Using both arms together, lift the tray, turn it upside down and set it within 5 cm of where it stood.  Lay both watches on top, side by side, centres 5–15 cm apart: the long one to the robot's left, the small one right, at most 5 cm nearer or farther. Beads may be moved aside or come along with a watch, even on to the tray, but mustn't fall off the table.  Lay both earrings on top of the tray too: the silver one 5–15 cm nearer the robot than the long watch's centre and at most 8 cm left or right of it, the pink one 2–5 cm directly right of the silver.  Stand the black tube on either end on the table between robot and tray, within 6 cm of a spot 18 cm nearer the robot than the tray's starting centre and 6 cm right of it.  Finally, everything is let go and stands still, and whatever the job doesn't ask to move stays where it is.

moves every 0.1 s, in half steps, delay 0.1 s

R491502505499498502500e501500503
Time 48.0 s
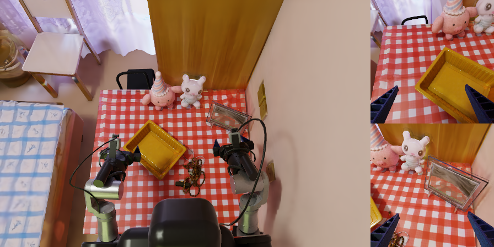C568 R546777346485557581598499519104e559774240 L434782338507561579600500491104e429775232

R467506516499494506500e499498513
R433510531500488511500e498496523
R399518540498482514500e497494536
R373524544496480518500e497490547
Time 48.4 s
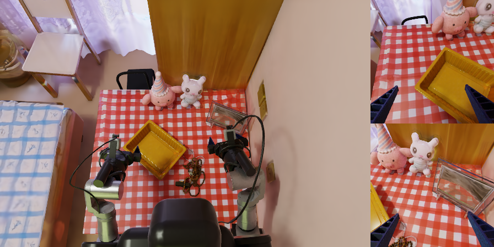C568 R537778350477556580597505525104e558773244 L434782338507561579600500491104e429775232

R353532544493476521500e495488555
R341540536488474521500e494482563
R341548527485476518500e492478567
R347556519483480514500e491474568
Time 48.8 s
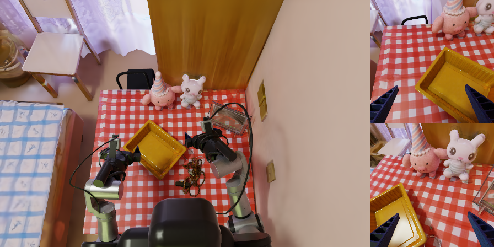C568 R511783358459555573591519537104e558771253 L434782338507561579600500491104e429775232

R362566510482482511500e489470568
R385572507481486507500e488468565
R413578507482492501500e488464560
R440578510484498497500e490462557
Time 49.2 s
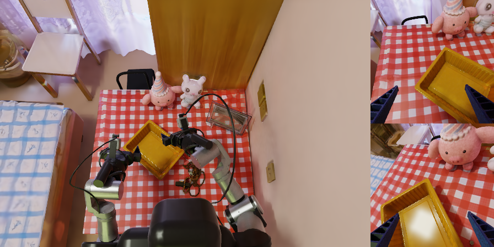C568 R480797361444559559583534545104e555764268 L434782338507561579600500491104e429775232

R467574516486502496500e490464551
R489566524489506495500e489466543
R507556527492508494500e490468537
R516544527494508493500e493472530
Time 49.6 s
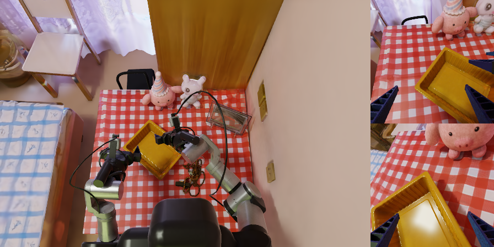C568 R473810364446564554584537540104e553758277 L434782338507561579600500491104e429775232

R518530523498506495500e495478522
R512516517500504496500e496488514
R507508508e498494505
hold
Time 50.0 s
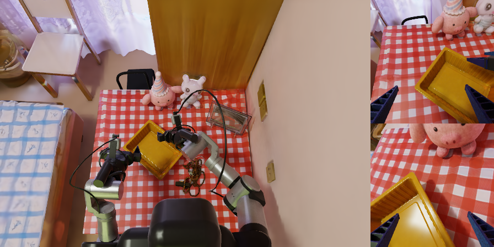C568 R476816368450567555587535535104e552754282 L434782338507561579600500491104e429775232

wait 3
L502502501e500500500
L504504502497498497500e497500503
L508510501495494491500e494498504
L512514503494492489500e490498507
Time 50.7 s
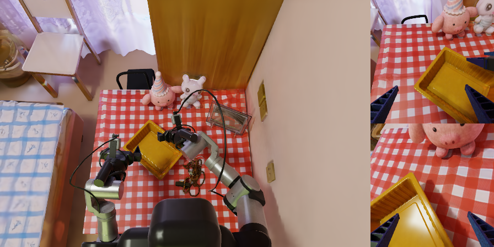C568 R476816368451567555587535535104e552753282 L435782338507561579600498492104e429775232

L515520505492490488500e488498508
L515524505491486485500e485496509
L518530504490484484500e484496510
L516534503488482483500e483494512
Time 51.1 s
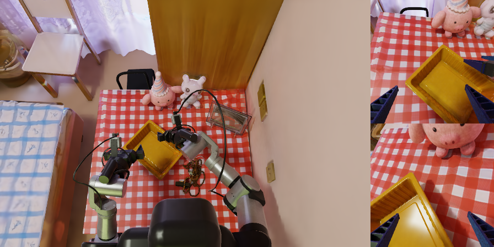C568 R476816368451567555587535535104e552753282 L437786339507564576599488501104e426774234

L516536503488480483500e480494515
L513538501488476483500e478492514
L512540499488474483500e480492515
L508542497487474485500e479492517
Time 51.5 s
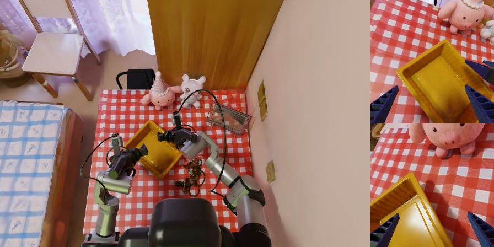C568 R476816368451567555587535535104e552753282 L440793340504570571595475519104e423773237

L504542495487472485500e479490517
L498542495488472488500e479490517
L494542495489472491500e480490515
L489540495491470491500e480490515
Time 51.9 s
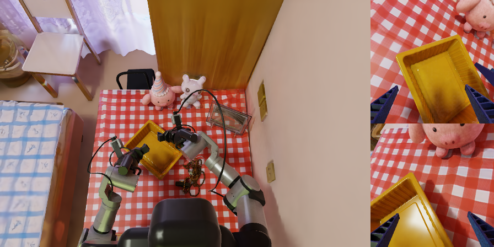C568 R476816368451567555587535535104e552753282 L441802339497576564584467543104e418771240

L487538494493470492500e481490513
L484534493494472495500e482490511
L484532493495474496500e482490510
L483526494497478497500e485492509
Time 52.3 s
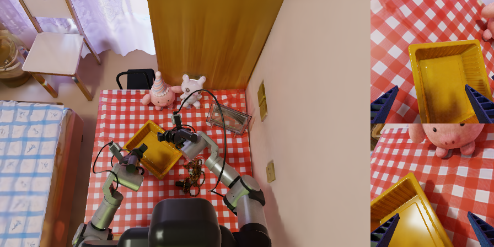C568 R476816368451567555587535535104e552753282 L438809337488580559570465562104e414769243

L483522494498482499500e486492507
L485518495500484500500e490494507
L490514498500488500500e493496506
L494508499498494499500e496498505
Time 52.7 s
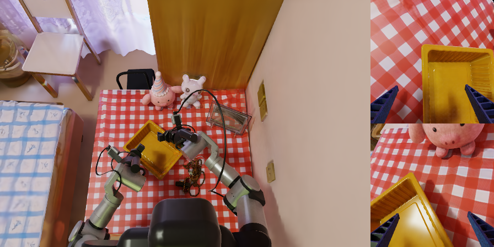C568 R476816368451567555587535535104e552753282 L435814336482581556560464571104e412768244

Le498498504
hold
hold
hold
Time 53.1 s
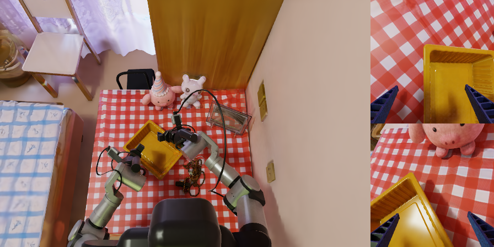C568 R476816368451567555587535535104e552753282 L435814336481581555559464572104e412767245

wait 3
L498516504500500500476
L494532508502502501476
L493540510500502500464
L495542506500502500476
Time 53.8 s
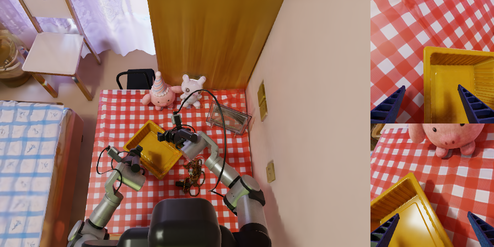C568 R476816368451567555587535535104e552753282 L433818338481581556559464572077e412768244

L497536507500502500466
L498532504498500499477
L499520502498500499468
L501512503500500500479
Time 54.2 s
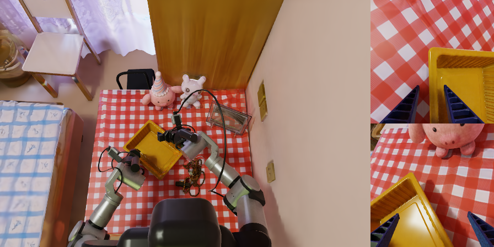C568 R476816368451567555587535535104e552753282 L432824339481581556560464572035e412768244

L504506502500500500470
L504504500500500500480
L504500500500500500489
L504500500500500500489
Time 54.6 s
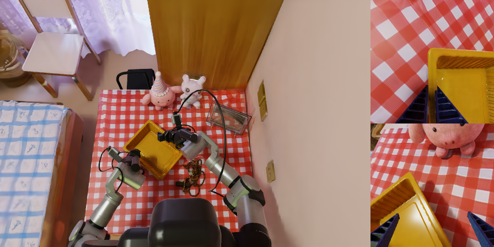C568 R476816368451567555587535535104e552753282 L432825340481581556560464572012e412768244

L504500500500500500489
L504502500
hold
hold
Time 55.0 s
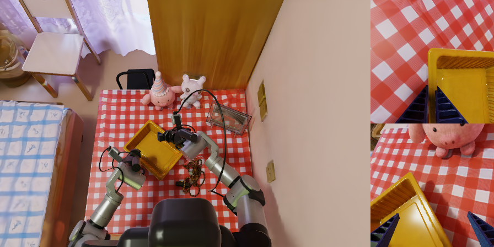C568 R476816368451567555587535535104e552753282 L432825340481581556560464572012e412768244

hold
L498498514501516498490
L493496530501530498490
L480494535500532500490
L484496536500532500490
L486496540501532503490
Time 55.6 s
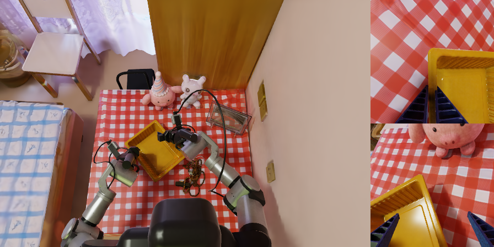C568 R476816368451567555587535535104e552753282 L432825345494581558573463558012e406764247

L488496541501532503490
L494498539502532501490
L492500538502530501490
L493502521500518500490
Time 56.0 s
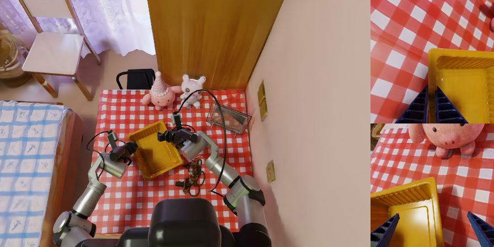C568 R476816368451567555587535535104e552753282 L432825352509581558585463538012e401758252

L492500507
hold
hold
hold
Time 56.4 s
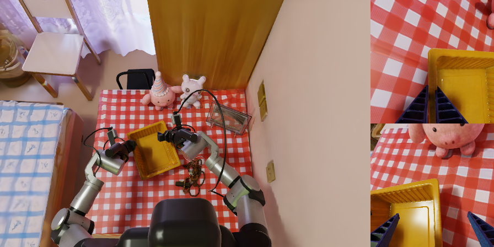C568 R476816368451567555587535535104e552753282 L431825354511581558587463534012e400756254

R497514503500500500476
R492528507500498500476
R490538508497498501465
R493538510500500500477
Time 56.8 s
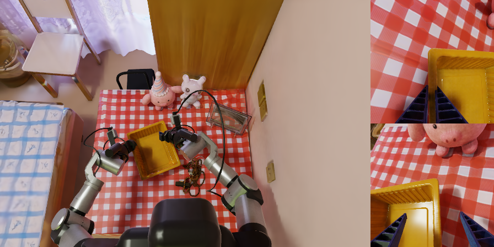C568 R475819369450567555587535536081e550753283 L431825354511581558587463534012e400756254

R496532509500500500466
R496528505498500499477e479484512
R498516505498500499469e487484514
R501512503501498498480
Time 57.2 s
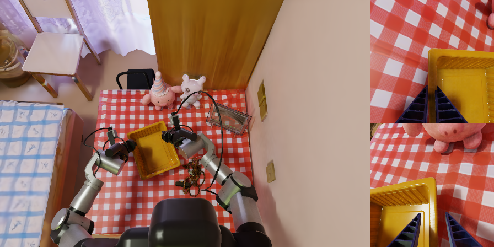C568 R473825371450567554586536536034e544751284 L431825354511581558587463534012e400756254

R501506503500500500471
R498504499500500500481
R504502502501500498489
R504502500501500498489
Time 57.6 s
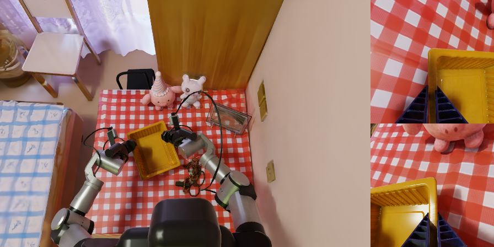C568 R473826371449567554586536536012e542750285 L431825354511581558587463534012e400756254

R503502499500500500489
hold
hold
hold
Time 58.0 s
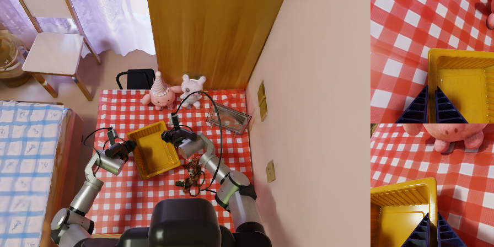C568 R473826372449567554586535536012e543750285 L431825354511581558587463534012e399756254

hold
R504478500499502497490 L501478498500498500509
R504456500 L502456496500496500500
R506434492521512503490 L498440505502516501500
R512430479538524508490 L498438510502538501500
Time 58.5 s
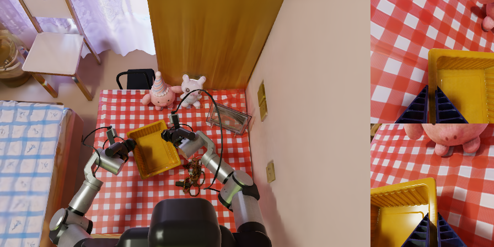C568 R473822371451568554587535535012e546750285 L431821354511581558586463535012e399755254

R510424467546526514490e546586402 L493436515502542501500
R513418466548528515490e519580390 L494436517501540503500
R508422467549526513490e494570387 L496440514500536504500
R506430468547522512490e475558390 L495444511499532506500
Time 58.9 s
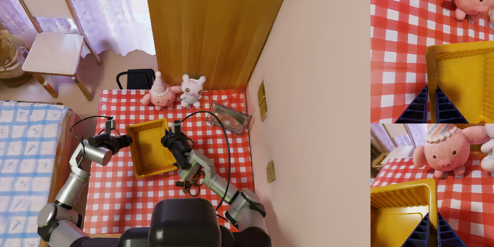C568 R476808367460544581591529529012e553764268 L432807355529581551593464504013e392745259

R506440472546518510490 L497450507500530509500
R504468482525510507490e482520448 L497470507502516505500e499482517
R503474484524508506490 L498472505499514506500
R504460486539508502490 L501466503500518511500
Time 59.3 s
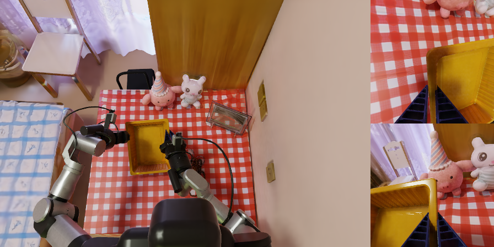C568 R477798363467521592592528527012e549772252 L432800356533582546594468489013e391740263

R505466480541508505490 L499460502501520513500
R506470483547506503490e513492530 L503468497499518513490
R504470482550504501490e516484562 L502472495499516513490
R500476489537500497490e509486548 L499484497500508509490
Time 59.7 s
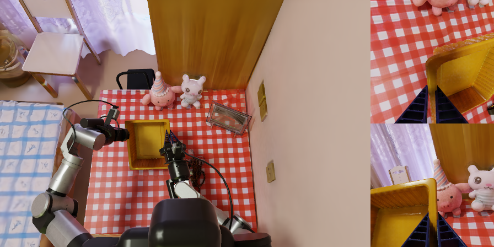C568 R479791360473496596593524527012e546773248 L433793356533585541594475476013e391735268

R496494498513498495490 L496494500
L496500500
L497498501
hold
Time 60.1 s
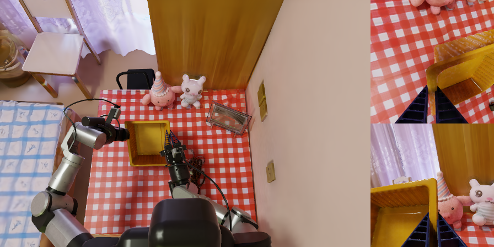C568 R479788359473481594593518531012e547771254 L433791356531586540594479473012e391734268

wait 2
R499496497498496495508 L497496501517500501490
R498494495494492489500 L496492498535502500490
R499490493492492488500 L498492495541502501490
R502488495492494488500e534500498 L501490492541500501490
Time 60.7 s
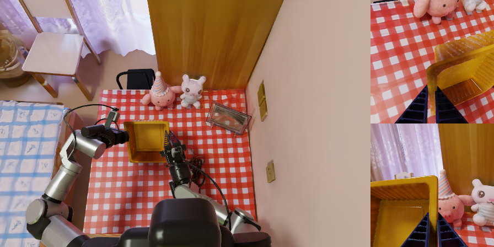C568 R478788359469484594593514533013e549772253 L433790356531581550594483470012e387735263

R504486495493496486500e533498504 L504488491541500501490
R501482494496496485500 L500488491539500500490
R501486494495498487500 L500494491539502500490
R502490495493498486500 L500500489539500500490
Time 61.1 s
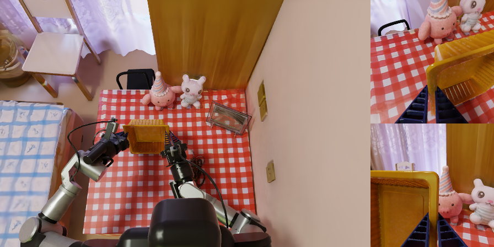C568 R478786357464494593593503536013e556772253 L433786356530559575594496466012e383742246

R502496495493500486500e518494513 L500506489538500499490
R502498495495502487500e518492523 L500510489538500499490
R498506495496502485500 L498518490539498500490
R498512495496502485500 L496524489538498499490
